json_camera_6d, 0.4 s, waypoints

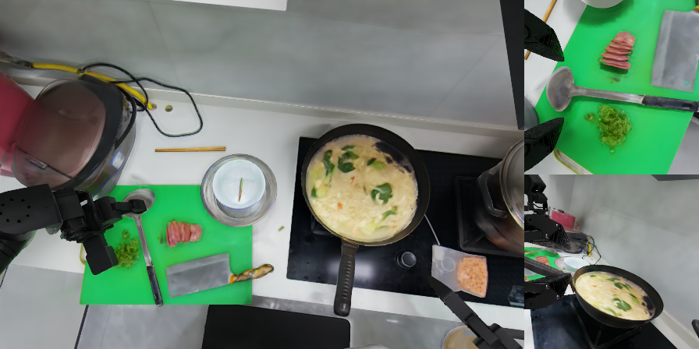R 341 215 695, -55 -64 53, 43 32 84, 35. L -354 115 921, 9 18 98, -90 43 1, 84. Camera 1021, 0 -34 -94
{"right": {"position": [0.341, 0.215, 0.695], "rotation": [0.714, -0.693, -0.099, 0.431, 0.323, 0.843], "gripper": 0.035}, "left": {"position": [-0.354, 0.115, 0.921], "rotation": [0.418, 0.886, -0.199, -0.904, 0.428, 0.009], "gripper": 0.084}}

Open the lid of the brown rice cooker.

{"right": {"position": [0.341, 0.216, 0.695], "rotation": [0.714, -0.693, -0.099, 0.430, 0.323, 0.843], "gripper": 0.035}, "left": {"position": [-0.387, 0.112, 0.902], "rotation": [0.617, 0.786, -0.012, -0.770, 0.608, 0.194], "gripper": 0.092}}
